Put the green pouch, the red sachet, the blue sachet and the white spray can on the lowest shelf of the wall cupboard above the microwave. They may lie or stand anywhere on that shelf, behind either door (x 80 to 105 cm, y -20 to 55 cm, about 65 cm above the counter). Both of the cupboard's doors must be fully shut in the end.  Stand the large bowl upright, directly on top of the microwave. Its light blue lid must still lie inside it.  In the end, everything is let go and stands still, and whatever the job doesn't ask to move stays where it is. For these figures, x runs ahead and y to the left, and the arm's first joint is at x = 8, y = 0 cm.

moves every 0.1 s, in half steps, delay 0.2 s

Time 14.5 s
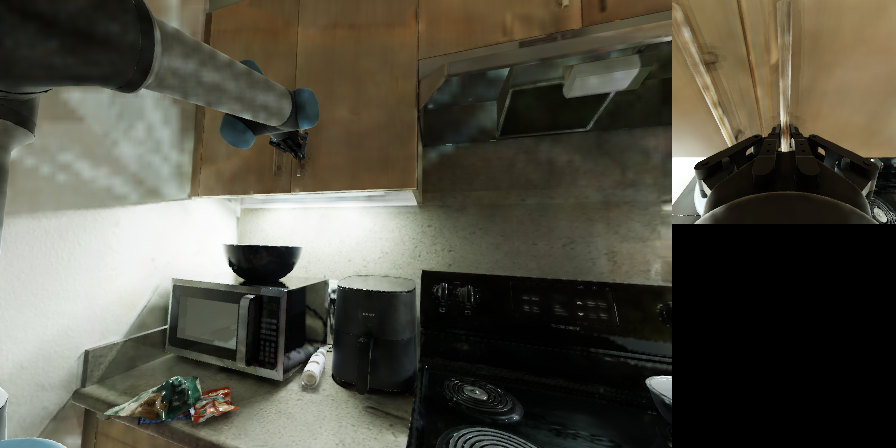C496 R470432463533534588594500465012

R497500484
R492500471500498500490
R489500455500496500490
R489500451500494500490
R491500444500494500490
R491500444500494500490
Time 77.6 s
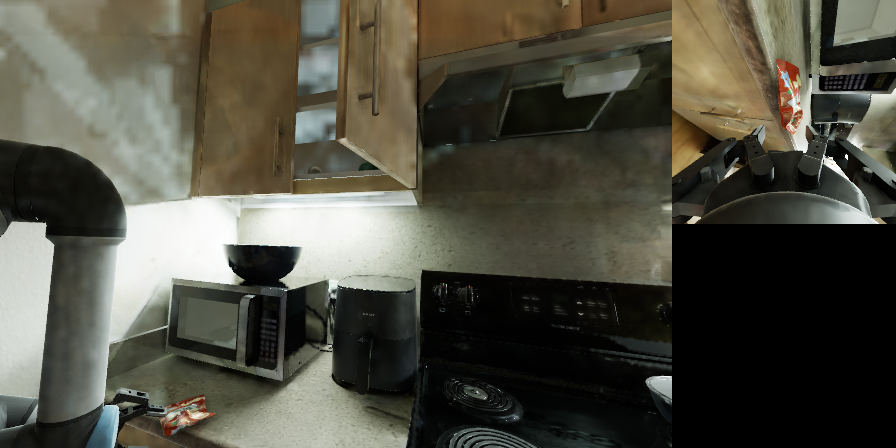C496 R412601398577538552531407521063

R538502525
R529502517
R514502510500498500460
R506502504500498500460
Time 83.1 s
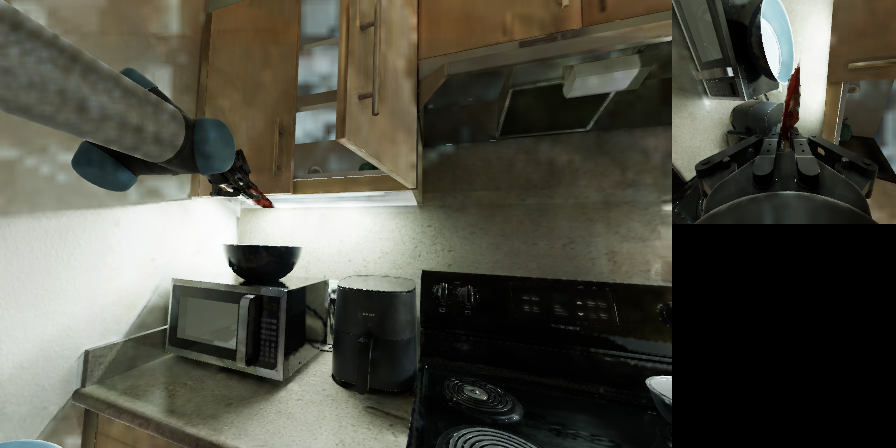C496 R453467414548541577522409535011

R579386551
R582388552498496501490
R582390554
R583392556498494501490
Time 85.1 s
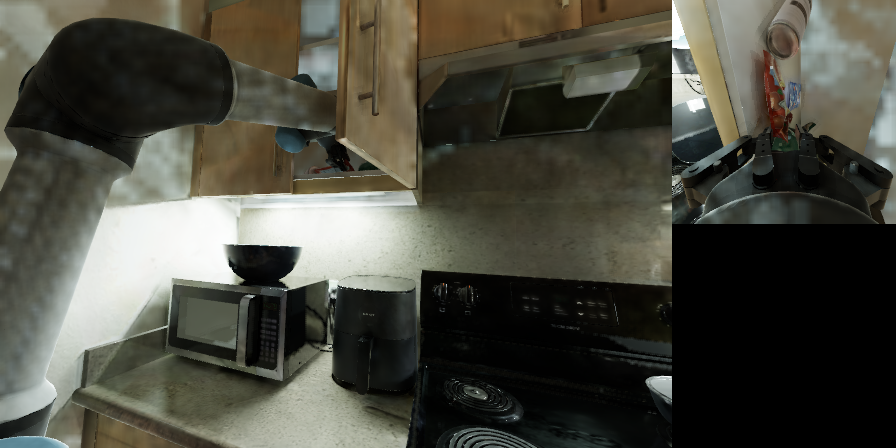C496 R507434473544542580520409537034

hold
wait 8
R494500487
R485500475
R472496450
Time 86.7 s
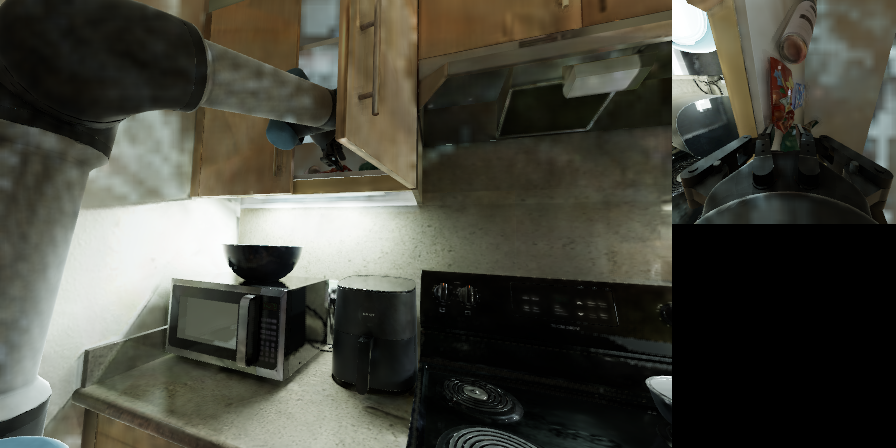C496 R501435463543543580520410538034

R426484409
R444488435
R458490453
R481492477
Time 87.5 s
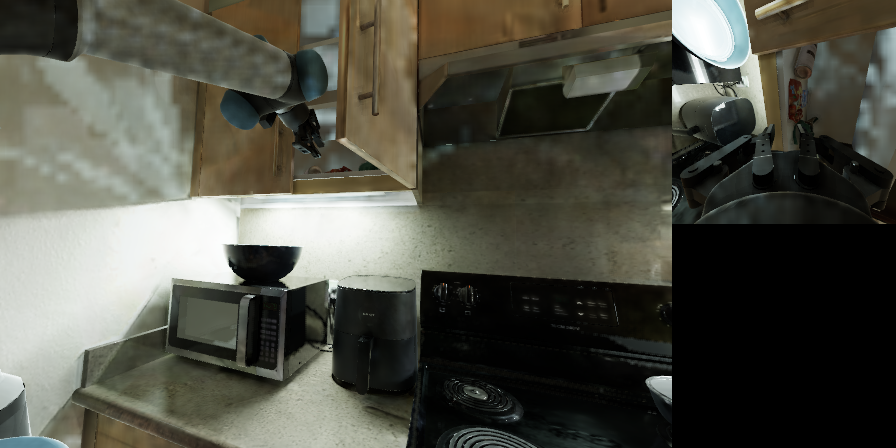C496 R486433444543542580520409537034

R497496497
R497496499
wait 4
R495504485497498503500
R490508472495494504500
R478520436487488506488
R469530411483482506488
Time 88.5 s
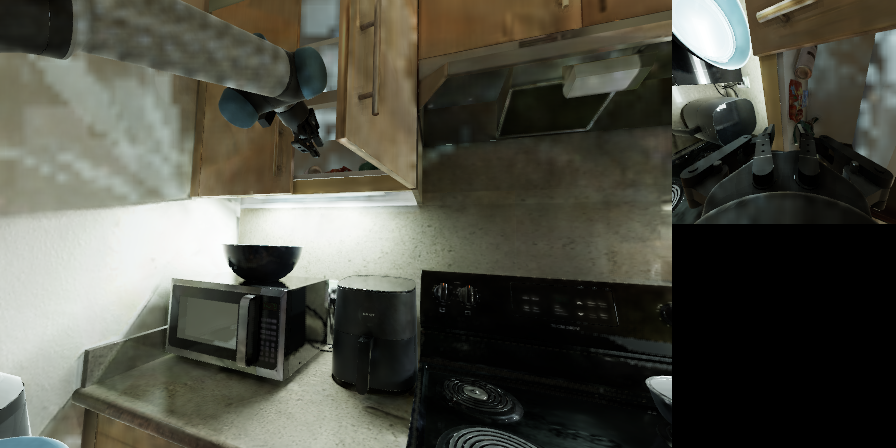C496 R485433442541544580520410539034

R461540380477478508478
R459542368477474508489
R466542357477474508479
R474540357479474507488
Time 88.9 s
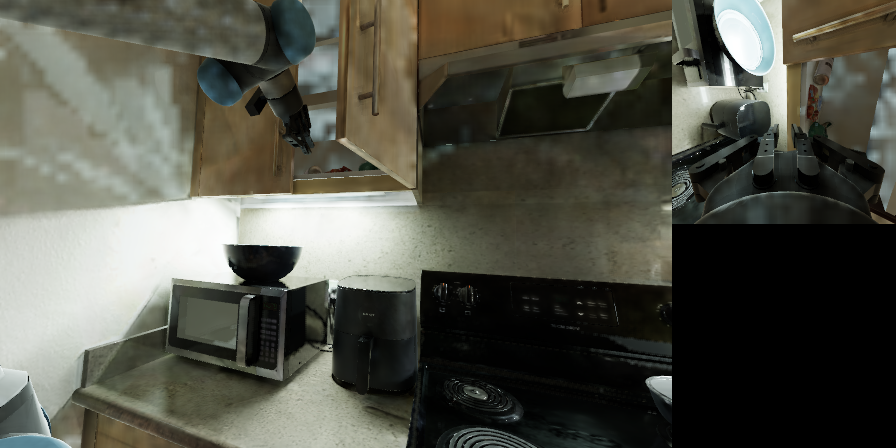C496 R478440422529556578518417553012

R491536363483476506489
R500532371487478505500
R513526383490482501500
R515520391492484501500
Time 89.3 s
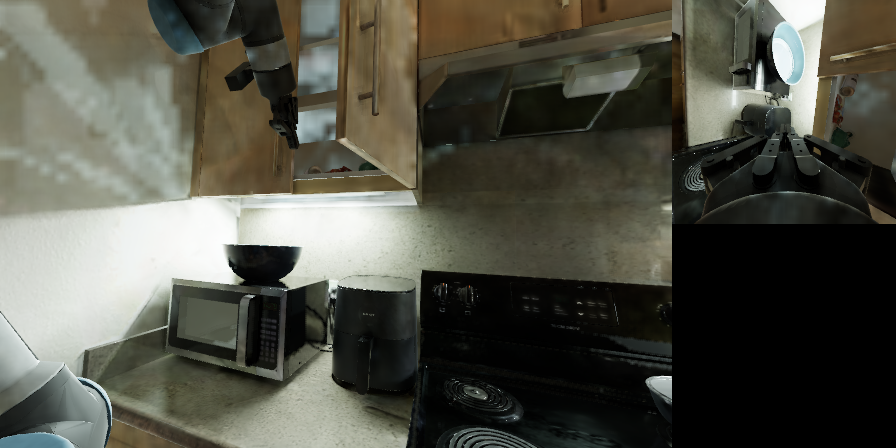C496 R475447396513566574512425564002

R520516400494484500499
R521514402496484499499
R524516399495484498499
R529516393493486498499
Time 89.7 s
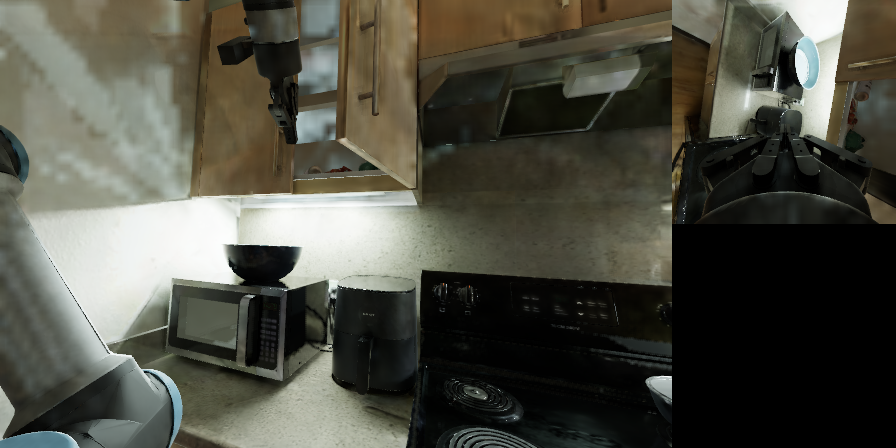C496 R478450377505569572506428569002

R552514387494488500499
R573510382496490501499
R599506389
R611502400
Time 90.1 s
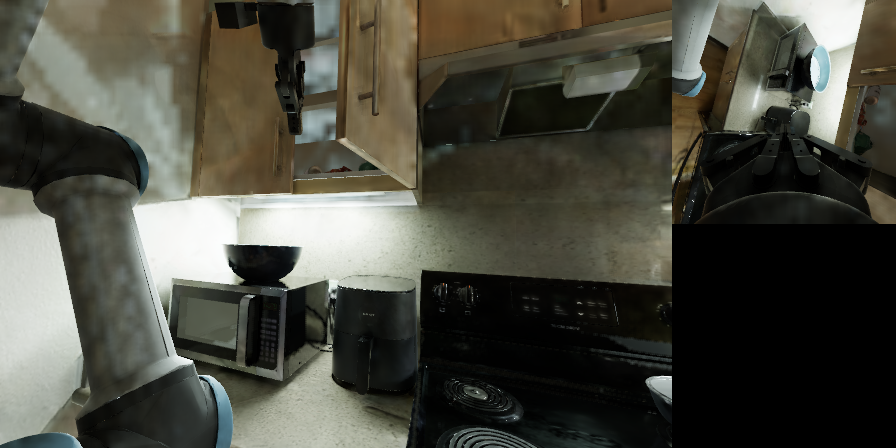C496 R486453357499572570500430572002

R610500432
R601500457
R573500504
R557500535
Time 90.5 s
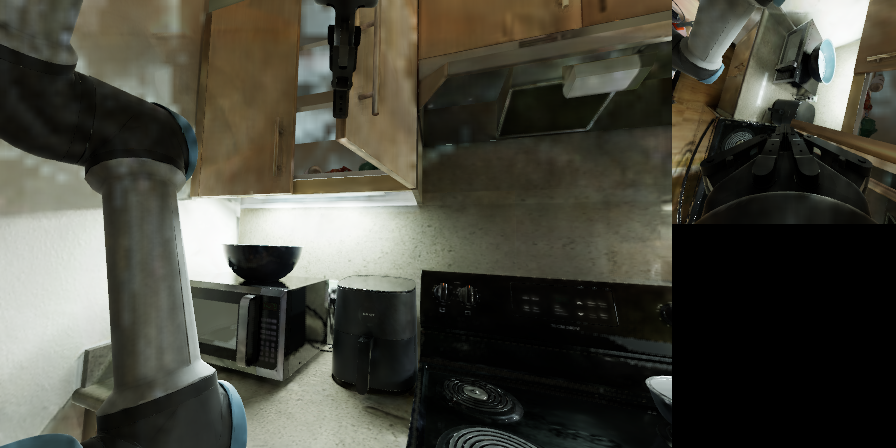C496 R505453343499572570500430572002

R532500550
R525500542
R512500523
R508502510
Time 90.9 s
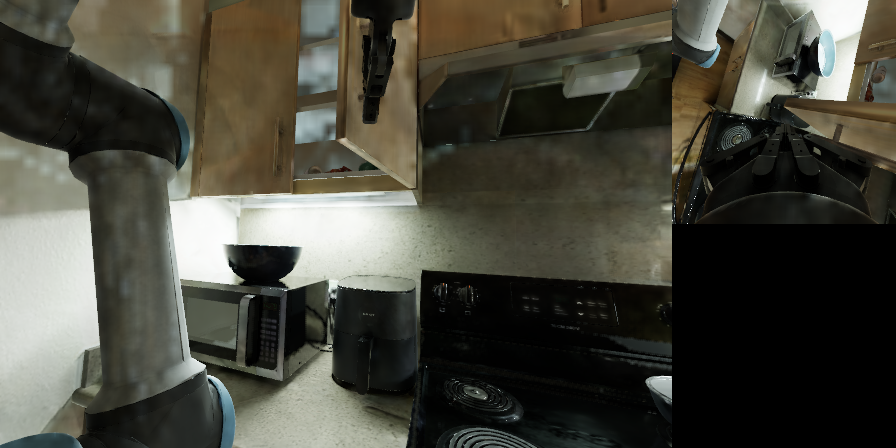C496 R512453350499572569499431572002

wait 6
R493500505
R486500509
R478500516
R477500519
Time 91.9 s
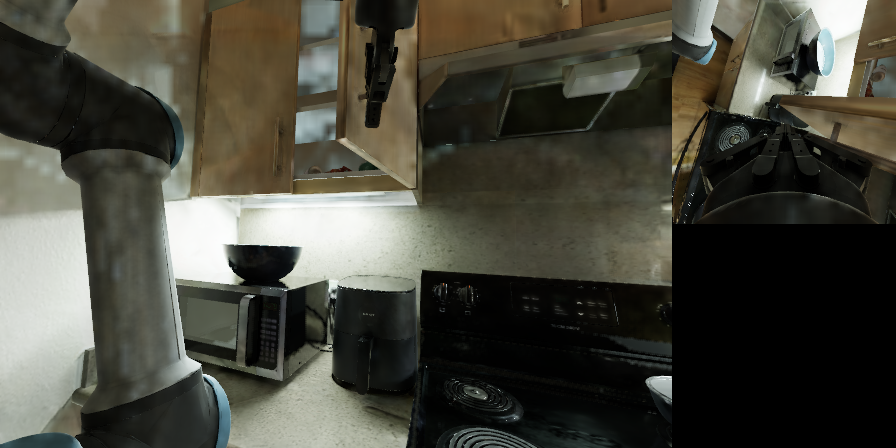C496 R512453352499572570500430572002

R473500520
R471500521499502498499
R467500522501502497499
R465500523504504499499
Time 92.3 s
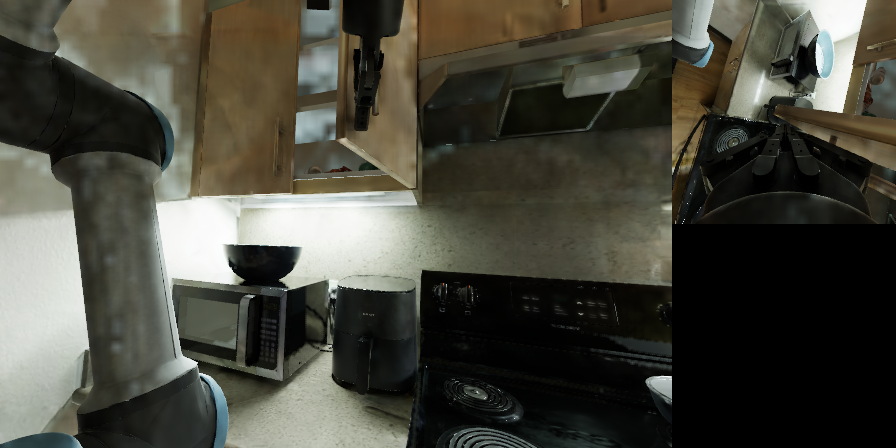C496 R508454355499572570500430572002

R459500527506504500499
R452500533506504500499
R442498546506506500499
R434498553508508499499
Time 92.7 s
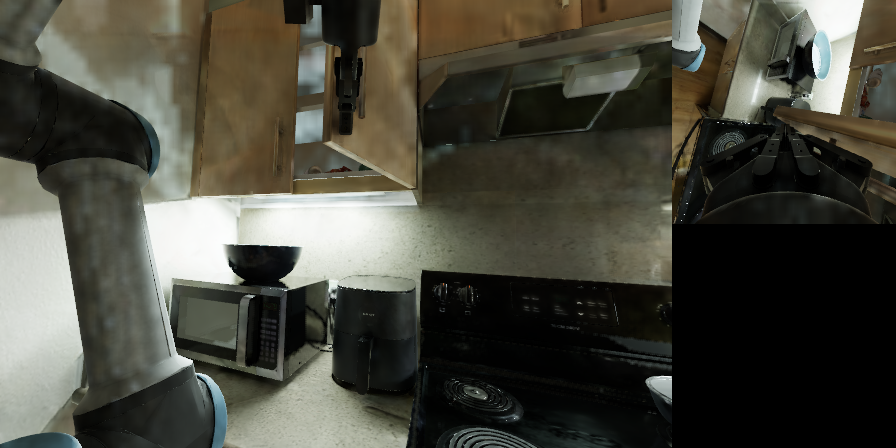C496 R501454360501570572501428570002

R430500560510508499499
R432500561510508499499
R436500566511506501499
R439500568511508501499
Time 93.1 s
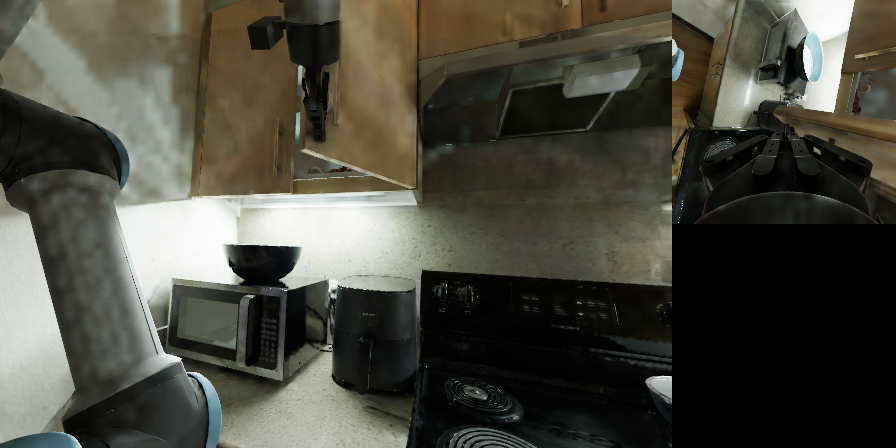C496 R489454370505565575504424565002

R446500563508506499499
R451500559508508497499
R459500554506506498499
R463500551508506499499
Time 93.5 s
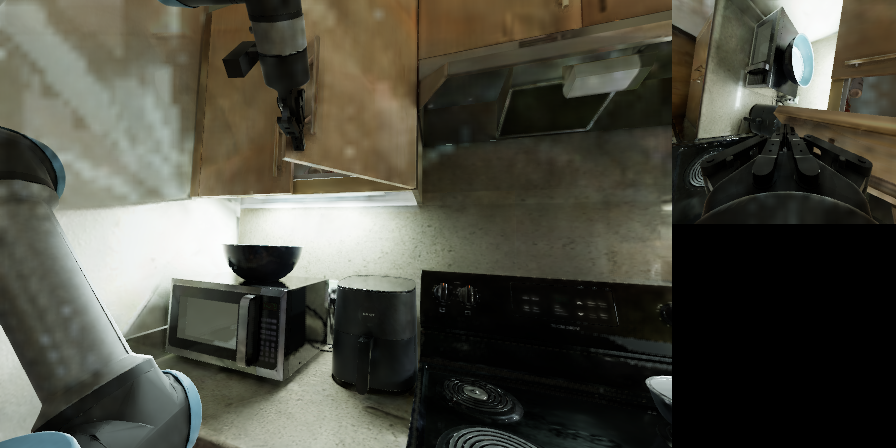C496 R479454382509561579506421561002

R468498547506504500499
R470500547506504500499
R472500548506504500499
R473502550506504500499
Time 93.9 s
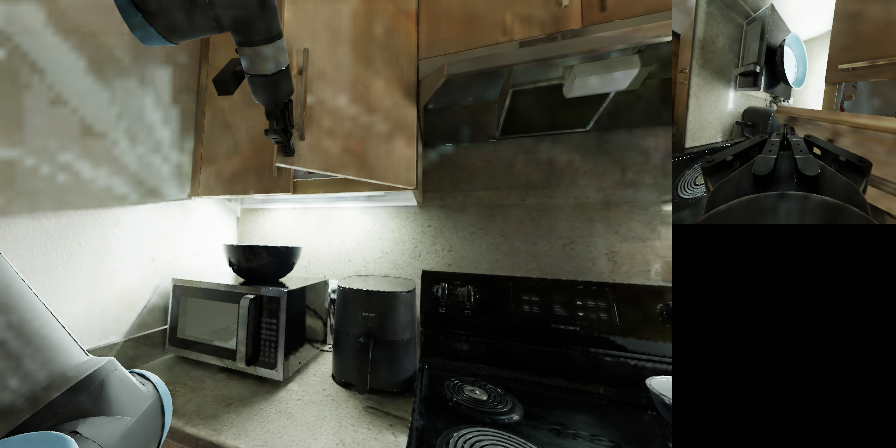C496 R473453391511557581508418557002

R474502553506506500499
R473502558506506498499
R477502561506506500499
R478502565506506500499
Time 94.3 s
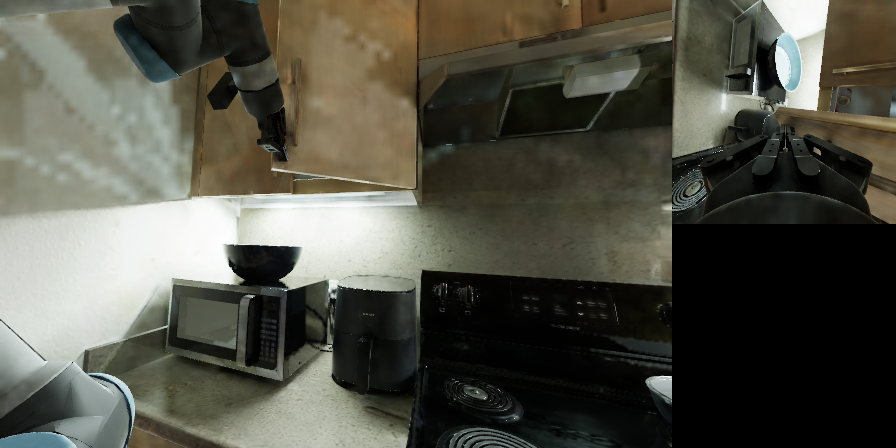C496 R468454401515554583509416553002

R478502571508506499499
R478502577508508497499
R480502583510508499499
R483502586510508499499
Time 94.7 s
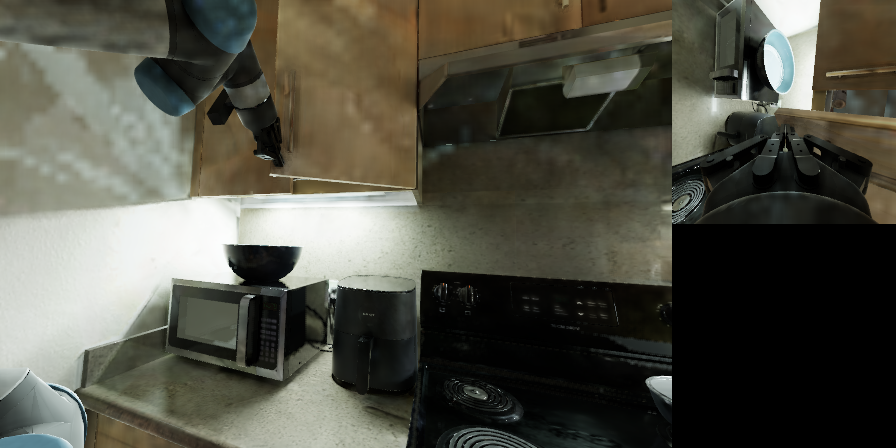C496 R464454414518549585510413548002

R488502589510506499499
R491502590506508498499
R495500590504508499499
R497496590504508499499
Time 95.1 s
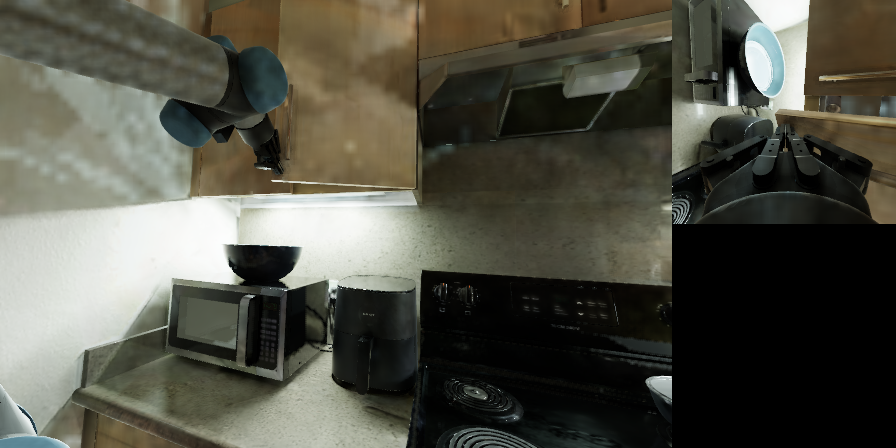C496 R461454430523544587512410543002

R502496586504508499499
R505496583502508499499
R510496577502506499499
R511496575502506499499
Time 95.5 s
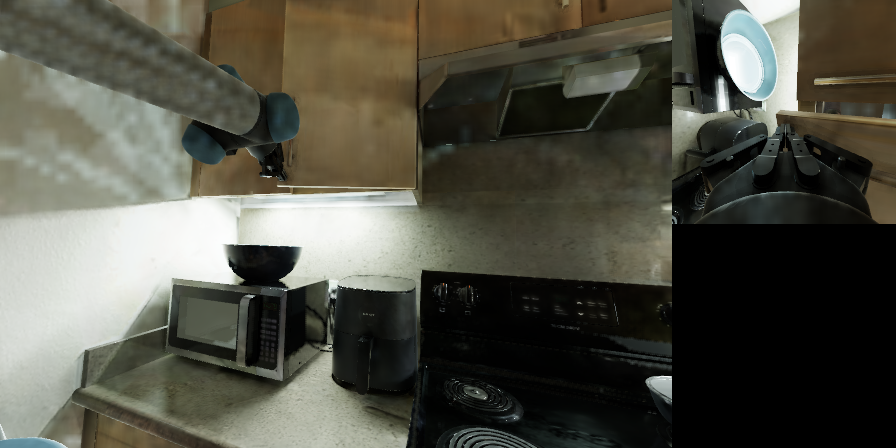C496 R461455446528543586513410541002

R511496568502506499499
R511496562500506500499
R510496554
R511496549500504500499
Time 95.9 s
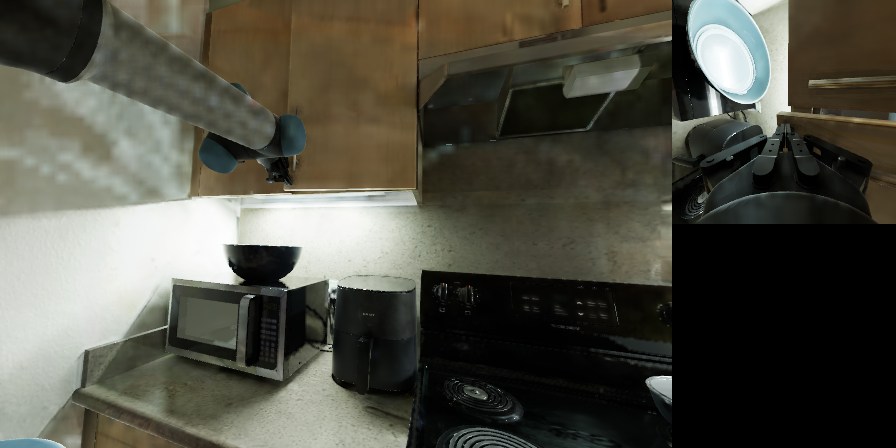C496 R463455459531542585515409540002

R510496541
R509496533
R506496523500502500499
R505496515
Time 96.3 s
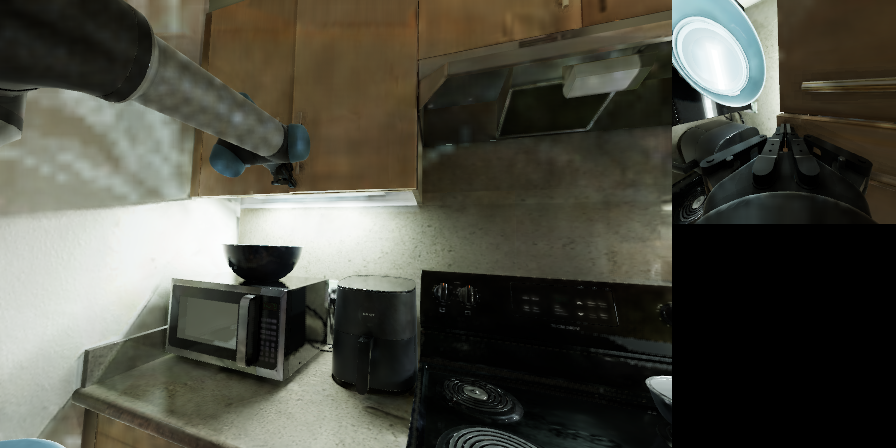C496 R465455467532543585516410540002

R503496508
R503496503
R503496501
R503496501
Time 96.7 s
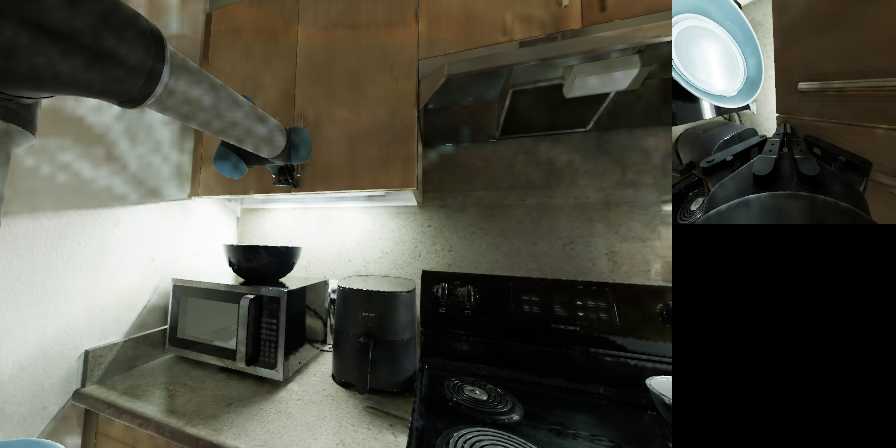C496 R465454469532543584516410540002

hold
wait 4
R495494487
R491488474
R482478441505504507514
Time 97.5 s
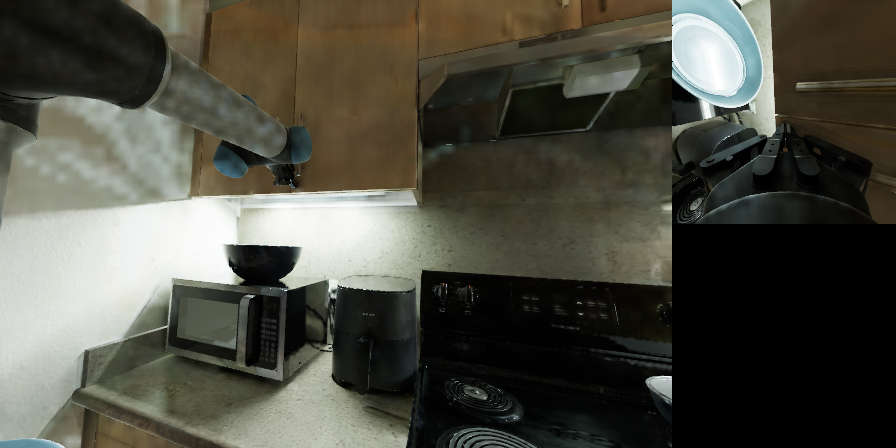C496 R465454468533543584516410540002

R478474417509506514512
R479480397519512531540
R487488395526516544533
R491494400528518550540
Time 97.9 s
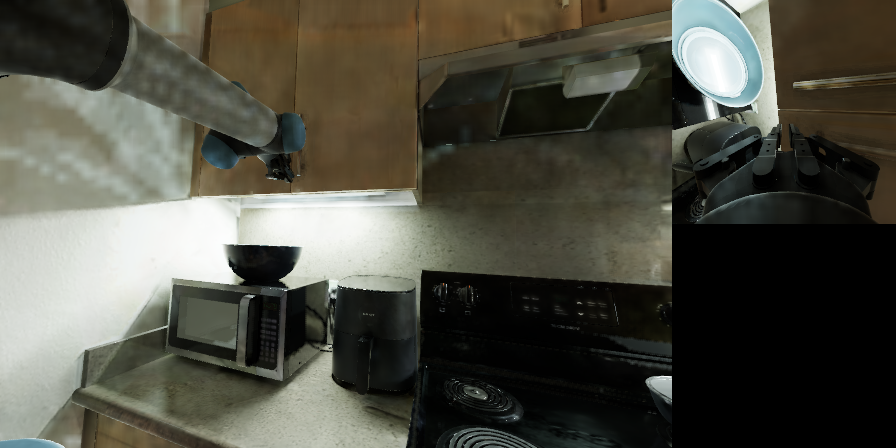C496 R462450455532541585525409534014

R493494405526516546540
R495498430520510533540
R496498451514508523531
R497500478505504509518
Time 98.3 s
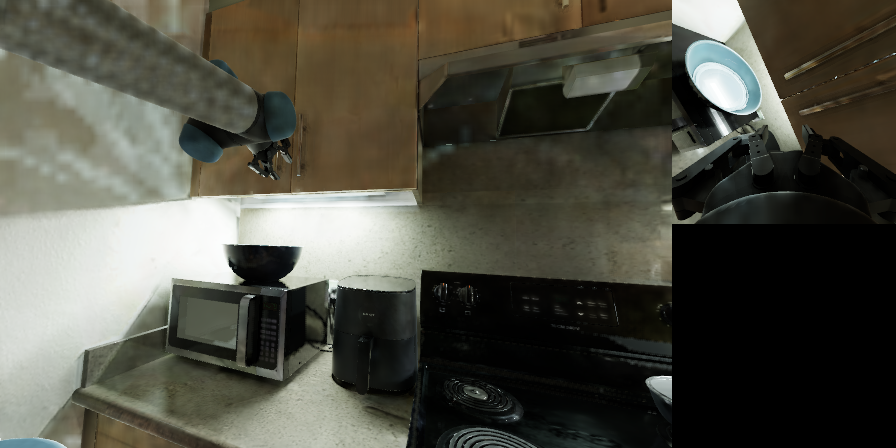C496 R461449438530536589553417515066

R497500491503502503506
hold
hold
hold
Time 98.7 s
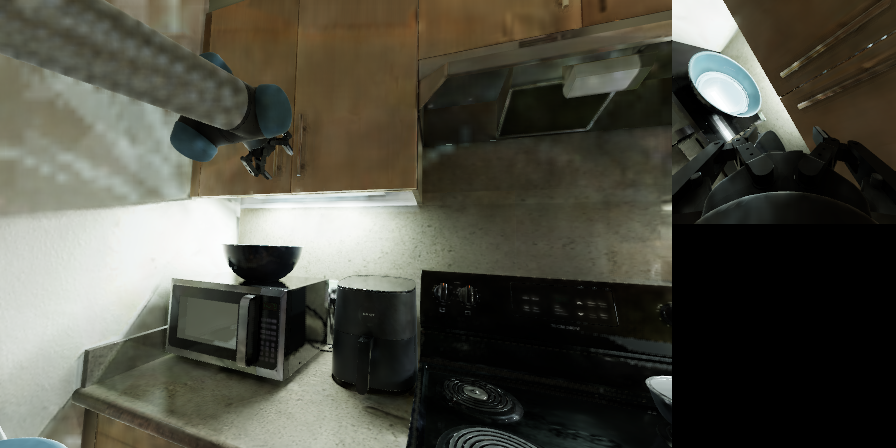C496 R460448436530534589557419512085

hold
hold
hold
hold
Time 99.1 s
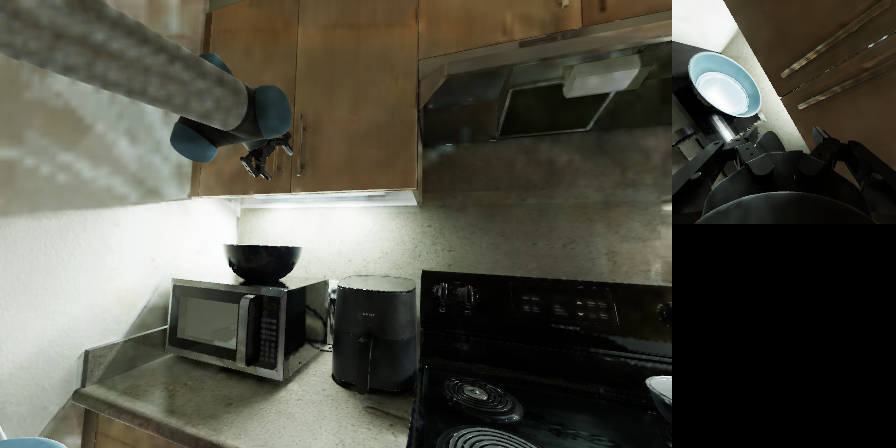C496 R460449436530534589557419512085

hold
hold
hold
hold
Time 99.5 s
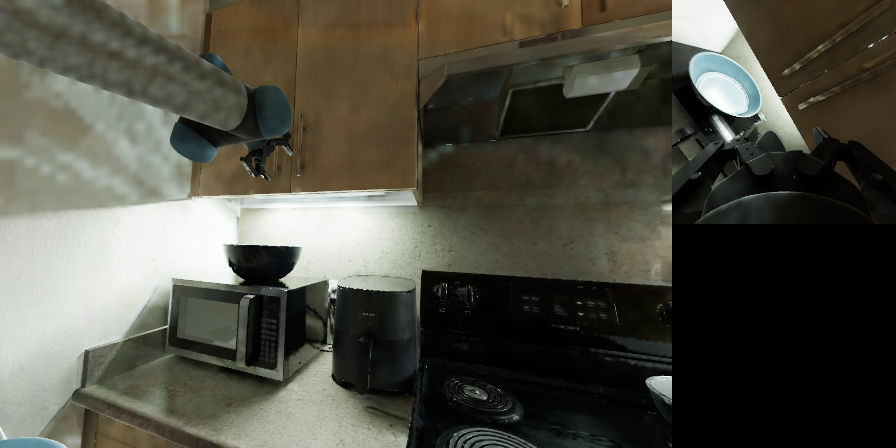C496 R460449436530534589557419512085

hold
hold
hold
hold
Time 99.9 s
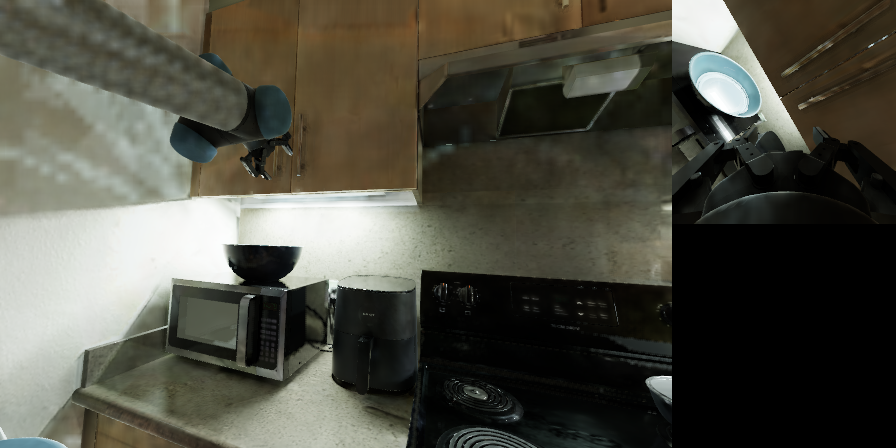C496 R460449436530534589557419512085

hold
hold
hold
hold
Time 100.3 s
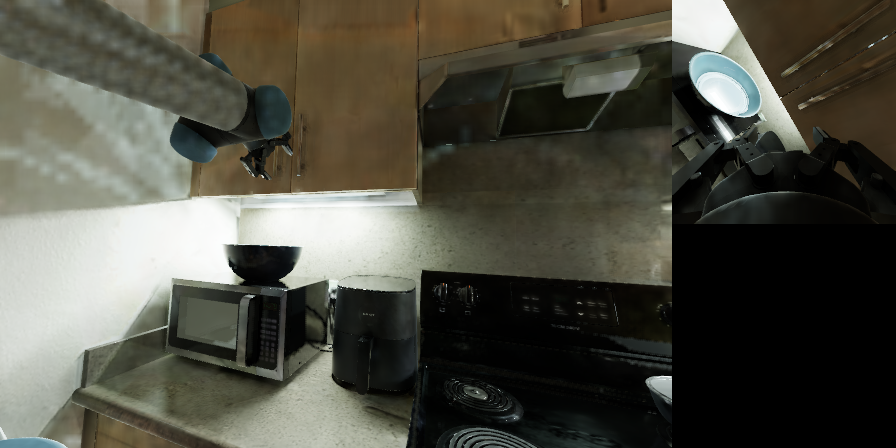C496 R460449436530534589557419512085

done
